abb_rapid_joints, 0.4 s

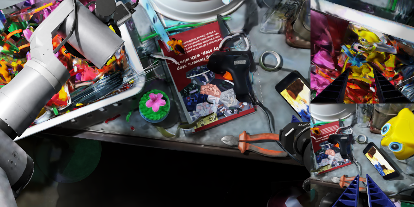R joints -13 -45 34 -133 -16 79 -46, 346 -173 166, 56 12 -82, 20 -98 0, 17. L joints -45 40 -41 -68 39 73 102, 462 302 69, 22 13 -97, -66 -70 -25, 54. Camera 178 100 1062, 17 3 -98, 15 -99 0
T_ROB_R: MoveAbsJ [-13.3,-45.1,33.8,-133.4,-16.4,79.5,-45.9], vmax, fine, tool0;
T_ROB_R: g_MoveTo 17.1;
T_ROB_L: MoveAbsJ [-45.2,40.1,-40.8,-68.4,39.2,72.9,101.9], vmax, fine, tool0;
T_ROB_L: g_MoveTo 53.6;

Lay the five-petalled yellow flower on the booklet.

T_ROB_R: g_MoveTo 18.0;
T_ROB_L: MoveAbsJ [-45.4,39.7,-40.9,-67.0,38.9,72.2,102.3], vmax, fine, tool0;
T_ROB_L: g_MoveTo 53.7;
